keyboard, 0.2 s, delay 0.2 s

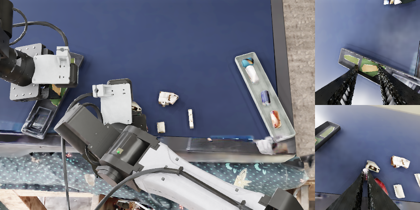R -102 818 447, 3 63 78, 100 -7 3, 10. L -241 806 516, 39 89 23, -2 26 -97, 47. Camera 940, -4 87 50, 100 5 0

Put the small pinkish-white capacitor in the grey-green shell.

R> d2 r25 s1 i1 j2 x4 L> r33 s5 i4
